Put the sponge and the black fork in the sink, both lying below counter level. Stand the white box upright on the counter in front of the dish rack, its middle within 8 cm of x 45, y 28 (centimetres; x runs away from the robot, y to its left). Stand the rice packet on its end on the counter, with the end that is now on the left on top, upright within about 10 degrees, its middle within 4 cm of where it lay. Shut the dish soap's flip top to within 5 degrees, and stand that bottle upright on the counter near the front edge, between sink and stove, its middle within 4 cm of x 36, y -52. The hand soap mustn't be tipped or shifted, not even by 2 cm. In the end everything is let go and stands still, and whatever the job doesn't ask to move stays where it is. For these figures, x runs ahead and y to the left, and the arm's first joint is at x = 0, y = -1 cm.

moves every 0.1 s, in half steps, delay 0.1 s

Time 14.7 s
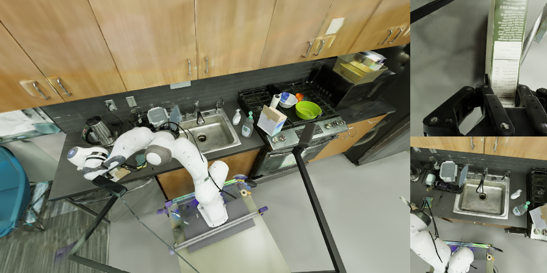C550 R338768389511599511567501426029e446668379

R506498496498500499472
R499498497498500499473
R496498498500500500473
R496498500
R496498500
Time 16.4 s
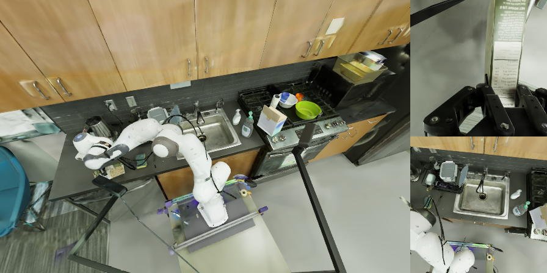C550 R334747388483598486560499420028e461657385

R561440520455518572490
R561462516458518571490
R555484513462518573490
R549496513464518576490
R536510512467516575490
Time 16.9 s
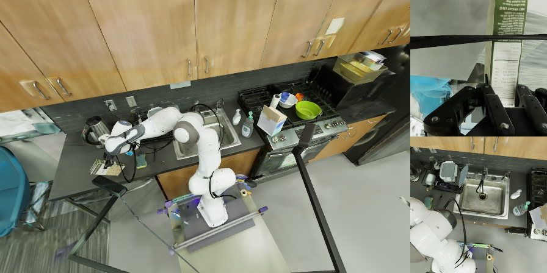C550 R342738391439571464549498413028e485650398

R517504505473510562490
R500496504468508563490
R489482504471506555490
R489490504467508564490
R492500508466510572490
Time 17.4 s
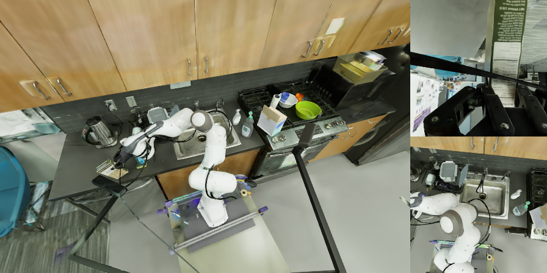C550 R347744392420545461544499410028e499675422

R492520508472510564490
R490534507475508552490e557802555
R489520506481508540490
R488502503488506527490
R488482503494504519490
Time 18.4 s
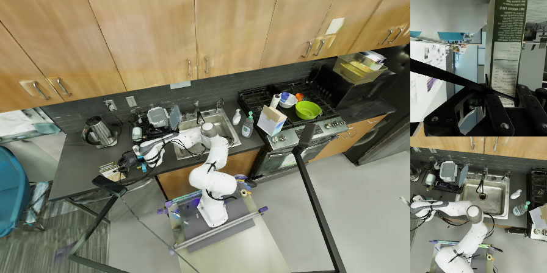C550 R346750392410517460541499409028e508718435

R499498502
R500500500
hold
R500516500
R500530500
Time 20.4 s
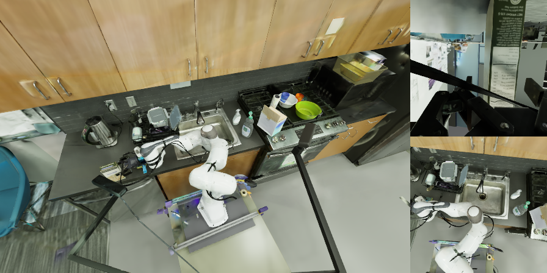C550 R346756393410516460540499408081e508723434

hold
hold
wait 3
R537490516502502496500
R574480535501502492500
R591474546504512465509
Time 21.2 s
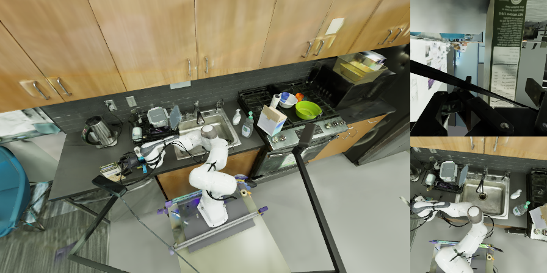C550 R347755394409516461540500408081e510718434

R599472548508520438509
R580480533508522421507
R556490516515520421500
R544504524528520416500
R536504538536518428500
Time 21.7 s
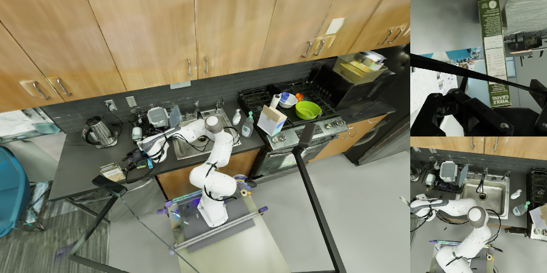C550 R358751397414537464531481407090e513691430

R537502551539520425500
R533492558538520434500
R535490570541522426500
R530480572541522435500
R529472578544524430500
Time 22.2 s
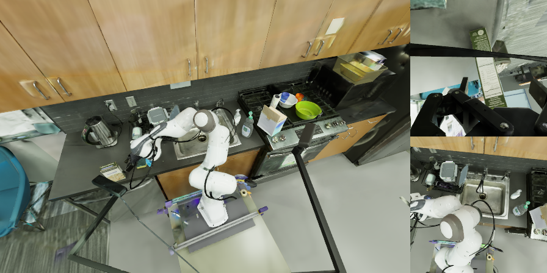C550 R362757397432565467521474406090e500657409

R523450578545524441500
R518432573544526439500
R517422556536524452500
R525444537523532447500
R526474526511530459500
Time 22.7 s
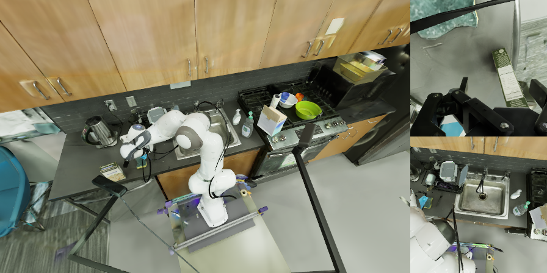C550 R364750407459590489505490401089e487639380

R527494529507540449500
R528508532501556448500
R527512534500572445500
R519518532497584462500
R511528529498592475500
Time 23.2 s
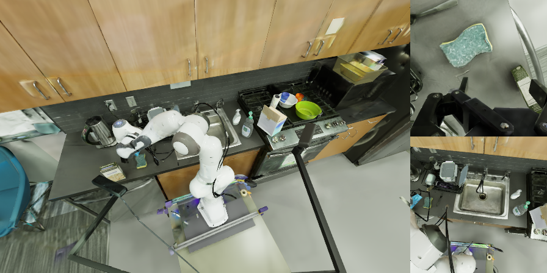C550 R373747414489599504469501405089e485638375

R509538528498596490500
R510544526500598500500
R514544523501598507500
R514542519502598510500
R510540511504584511500
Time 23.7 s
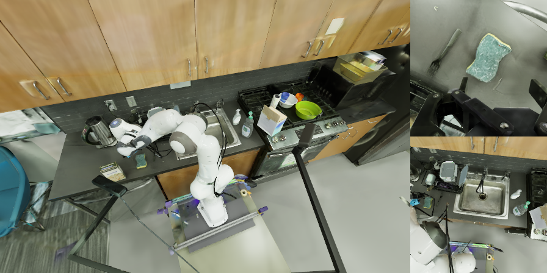C550 R378750423497599511420504440089e483639377

R507538503504570511500
R501534492500544509500
R496528485499526508500
R493524482498512505500
R494522480498506505500
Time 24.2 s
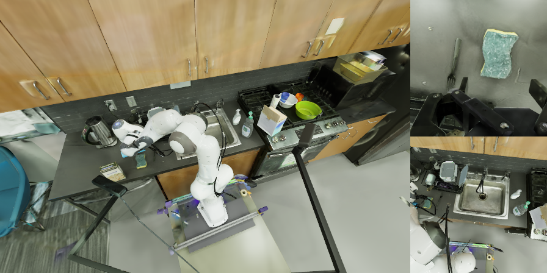C550 R379752427498599514406503466089e483639377

R492522479
R492522479
R494520480
R495516487
R496510494
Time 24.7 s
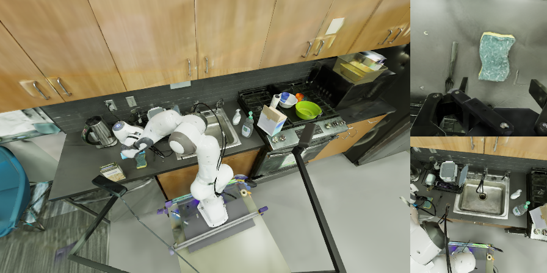C550 R379754424496599514406501467089e482639377

R498504499
hold
hold
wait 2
R496546498495498498500
R495590496488496497500
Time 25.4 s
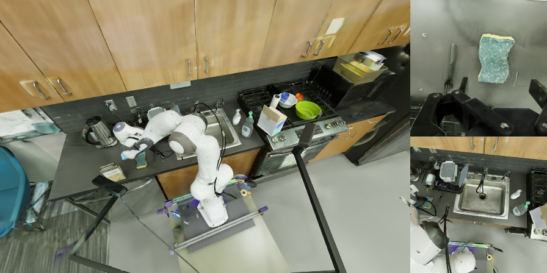C550 R379756424496599513406501467089e481641379

R495630498486494496500
R494656504489494495500
R494634508493494497500
R492604509
R487554510
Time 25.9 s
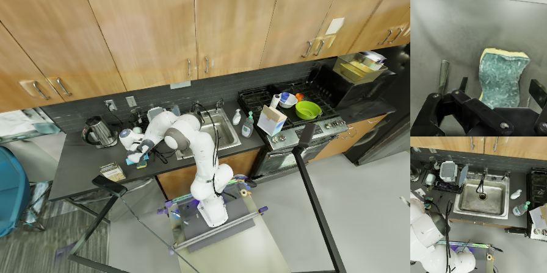C550 R380780423498600505406500465089e475647387

R485518509
R485498509
R490490509
R492492509505498498460
R496494509505500498460
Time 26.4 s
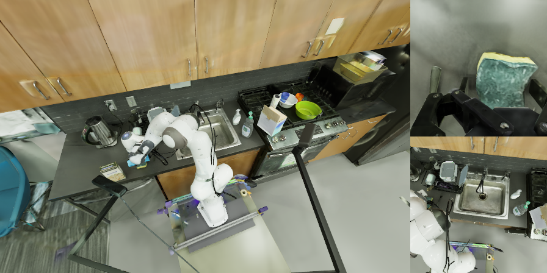C550 R378783423497600505406499465088e472650390

R499496508503500497460
R500498504503500499460
R504500502501500498460
R504502502501500498460
R504502500499500497460
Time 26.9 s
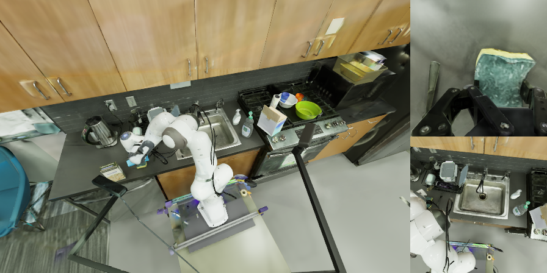C550 R378782424497600507406500465059e472650390

R504502500499500497460
hold
hold
hold
hold
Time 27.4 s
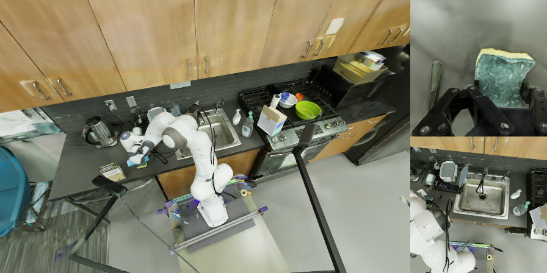C550 R378782424498600507406501465059e474648389

hold
R511466479
R522430459
R573416469498488499490
R623410484497480501490
R675428520498472499490
R706452544498468499490
R711472557498466499490
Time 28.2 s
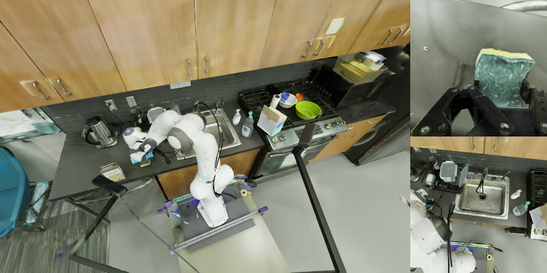C550 R394771425500600504411502455059e483641382

R703482560499464502490
R690488566500466504490
R681492570502466505490
R677494580502468505490
R673498584502470505490
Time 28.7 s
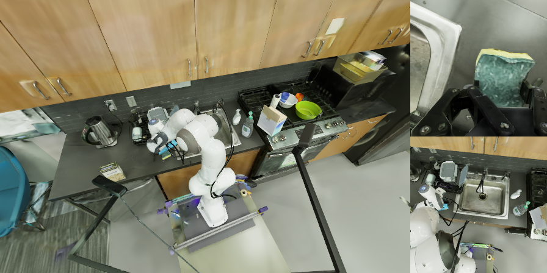C550 R429771440502600500422501438059e495635374

R668500589502470505490
R664504594504472506490
R659512596504472506490
R653520595504472506490
R621566582502476505490
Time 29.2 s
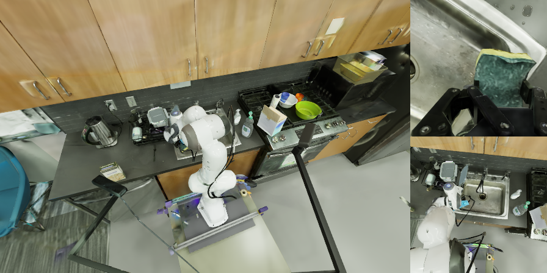C550 R461772458502600499433500425059e502635378

R590610574502480505490
R543654556503486503490
R511684544502490505490e482586660
R490670533502494505490e474588644
R484646528503496503490
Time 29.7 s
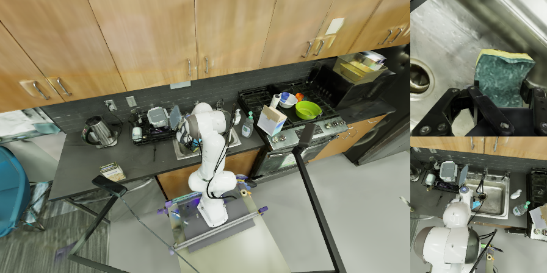C550 R473796465501600497439499421059e503643395

R484606526505498502490
R489578526507500503490
R492542523507500503490
R496518520507500503490
R496502518507502503522
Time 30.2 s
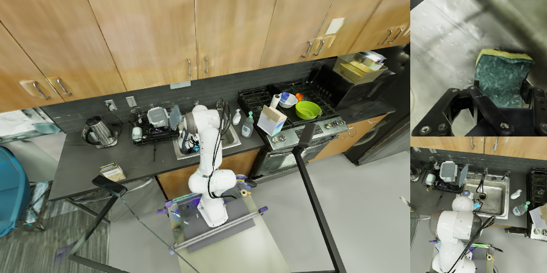C550 R472812466501600496440498420059e500653409

R495494515507502503522
R496494514507502503522
R495494511507502503515
R497496507505500502507
R499496502
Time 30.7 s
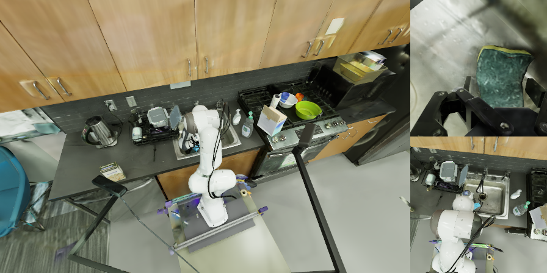C550 R471812469500600499440499420081e499654409

hold
R502500496
R502500495
R502500495
R502498496
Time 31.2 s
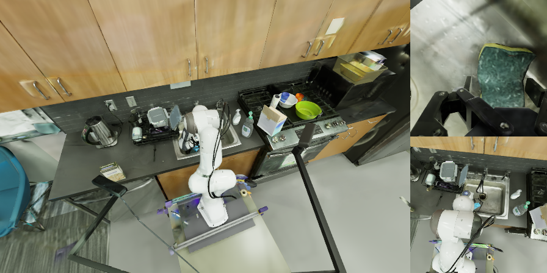C550 R471812469500600500440499420081e500654409

hold
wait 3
R498456499
R496416498
R492364494
R491324485
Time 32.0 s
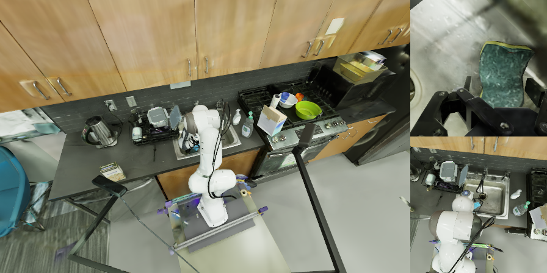C550 R471806470500600501440501420081e500650404

R479304473497506501500
R469300462497508501500
R434324441502520505509
R404350425506532507509
R373388412507546510507
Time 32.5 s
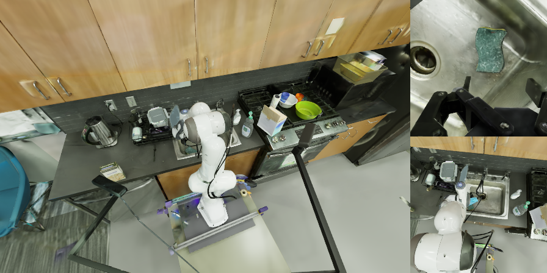C550 R462773468499600505433503426090e502637382

R353414403509554510500
R342436402508558512500
R339448403508558512500
R339462410510556511500
R338470416511554509500
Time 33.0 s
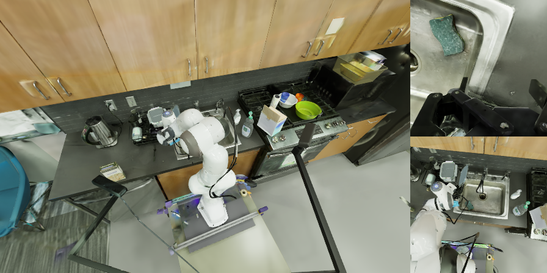C550 R433760452496599514412503453090e499633367

R335480423511550509500
R331486428511548509500
R347494442507540510500
R363502453503534508500
R408508475498524504500
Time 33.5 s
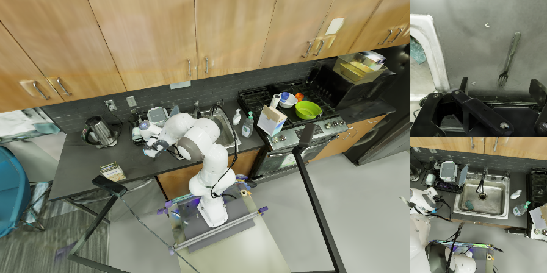C550 R406756437495597526402500480089e495633366

R445508491496514500500
R471508502494508499500
R483506504495504498500
R488502503495502496500
R490502502495502496500
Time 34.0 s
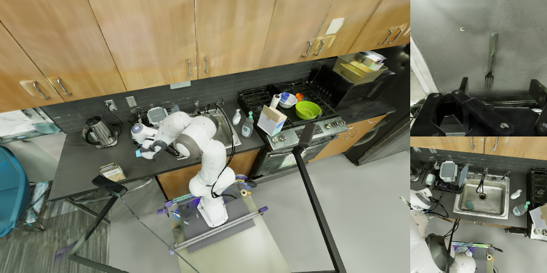C550 R401757436495597526401499486089e492634370

R488500501
R490502498
R493502497
R497502497
hold
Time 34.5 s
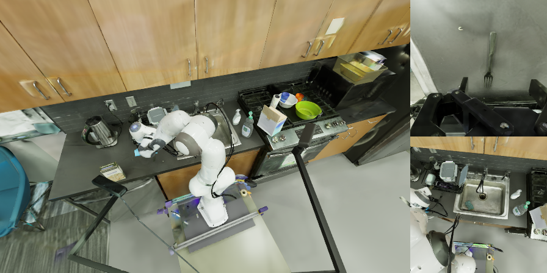C550 R399757436497597524401500486089e492635372

hold
hold
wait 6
R502534510504500500461
R500568520510500502461
R498608530512498503463
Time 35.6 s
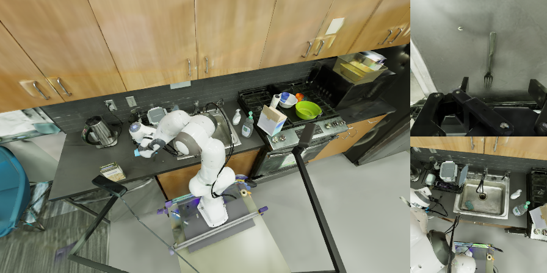C550 R400759437498596526401502487078e490636375

R491638535511498505473
R487628529504498506482
R480606520499498506491
R476570516498496505500
R474546515
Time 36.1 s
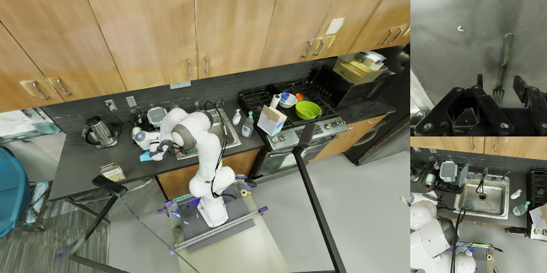C550 R402778442498595530401502488051e486642386

R476528509
R478518506
R481514503
R484512502
R487512501501496503460
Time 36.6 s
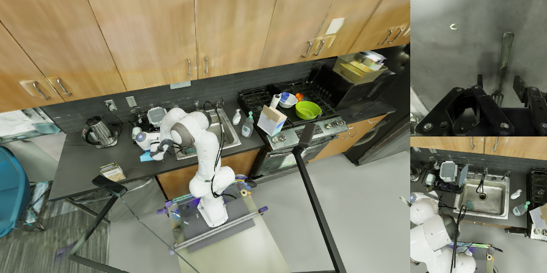C550 R400780444497595530401501488051e484644390

R487512501501496503460
R487512499501498503460
R491510500501498503462
R496506500499500502471
R497500501500500500480
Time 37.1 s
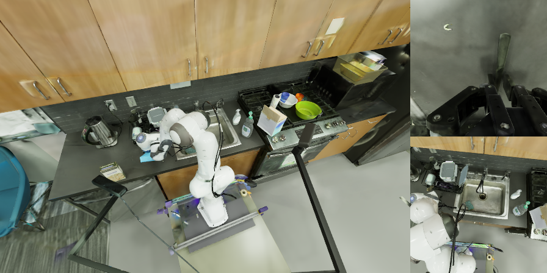C550 R399782443496595530401500486012e483644390

R499498502500500500489
R500498500500500500492
R503498499500500500492
R503498499500500500492
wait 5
R516460488
R528420475
R588414478
R647422484
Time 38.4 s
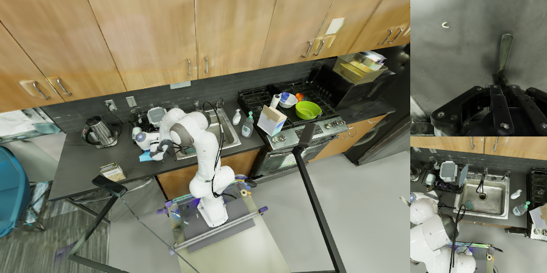C550 R399776443494595530401498487009e486642386

R699446493
R725466500
R729478506497500497492
R725482514497502497492
R717484523495502498492
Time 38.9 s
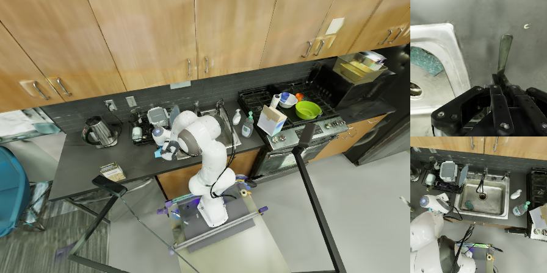C550 R434770446496596528401499488009e498634370

R709484531494504499492
R702488538489504500492
R696492542487504499492
R690496546486504498492
R687498547483504499492
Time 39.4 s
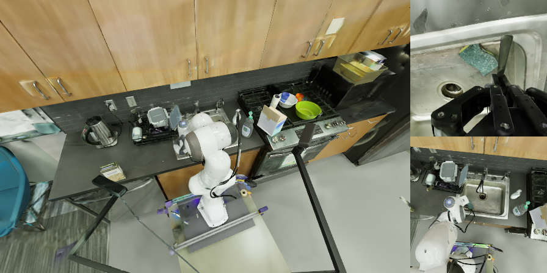C550 R472769456497597523400499493009e507631362

R684502552481506498492
R680502562479504497492
R672512575479504497492
R667522588478504499492
R658538604480504500492
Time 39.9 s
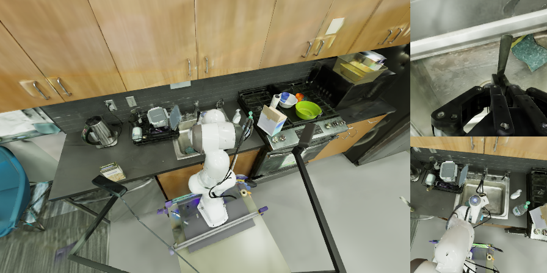C550 R507768467500599515400500499009e512633368

R652548617480502500492
R638576624482502501492
R625600624482500501492
R587642601484500502492
R553676578486498503492
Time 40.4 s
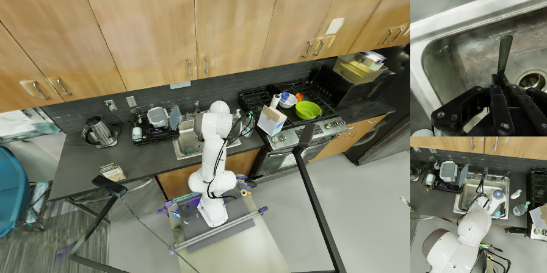C550 R534778486502600508400501503009e513641390

R521670553489498504492
R502648540496496505492
R493612530
R492582523500498504492
R495548517502498505492
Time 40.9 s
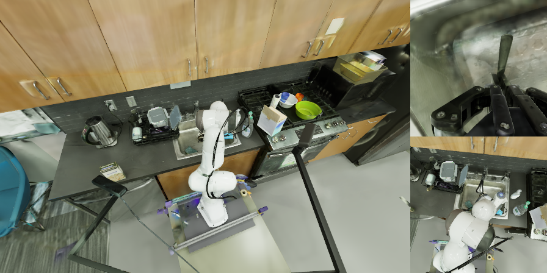C550 R537803491503600503400503502009e514654410

R494526515502498505492
R493512512501498507527
R492508509501498507527
R492506508501498507526
R491508505499498506518
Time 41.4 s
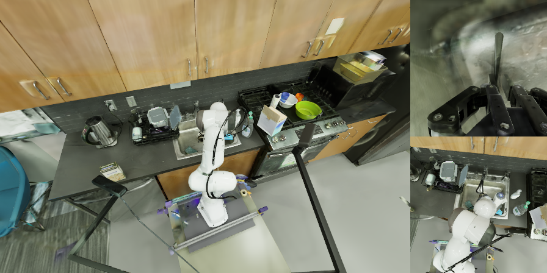C550 R537806493502600503400502502027e514657413

R494508504500500504509
R495508502
R497506501
hold
hold
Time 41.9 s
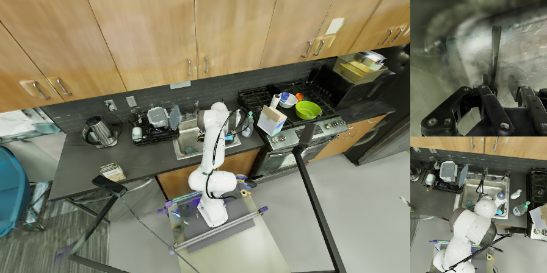C550 R536807493500600504400500502036e515657413

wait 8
R503456497
R507412494
R512358492
R515314485
R524292476498494499540
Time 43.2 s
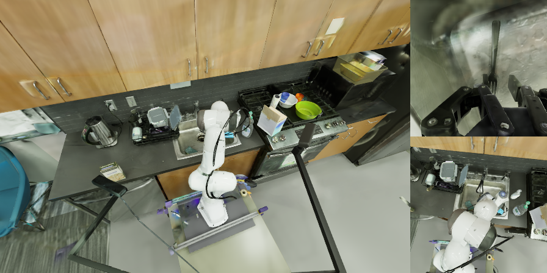C550 R538794496499600505400499502036e515652407

R528288466497492497540
R538296458498486495540
R549306454499480493540
R559314456501474494534
R568318460501470492526
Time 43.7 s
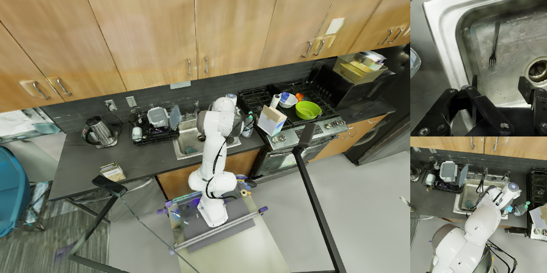C550 R544757493499600506400499493072e516639388

R586324468501470492517
R601332474501468492509
R622348486500468491500
R638362495500468491500
R654382506500470489500
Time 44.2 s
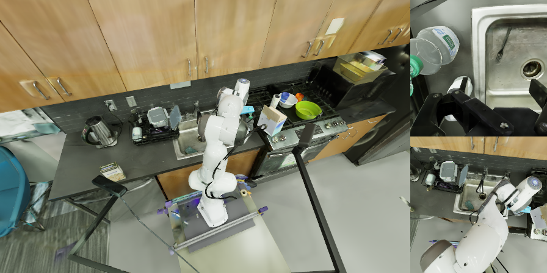C550 R562725491499600510403502474089e519635376

R663396517500470491500
R649424524497476492500
R631446531496480494500
R585474531495486496500
R548492525495492498500
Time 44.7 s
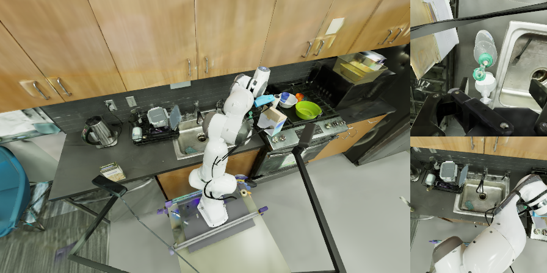C550 R587708492502599512409506460089e523636380

R521502518
R510502511
R508500506
R507500503
R508500501
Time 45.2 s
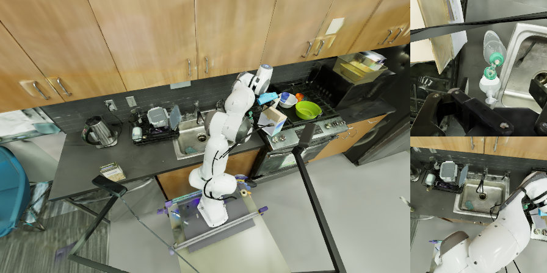C550 R589708494502599510410506458089e524639384

R506502501
hold
hold
hold
hold
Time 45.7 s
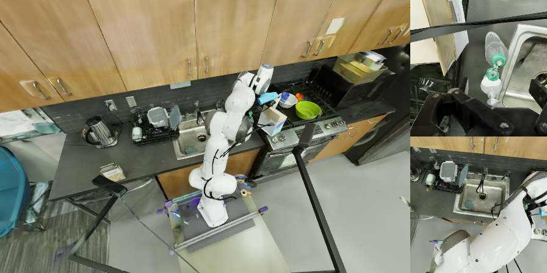C550 R590709494502600510409506458089e525639386

hold
hold
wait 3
R498506499501480498500
R496514500502460496500
R495526502501434494500
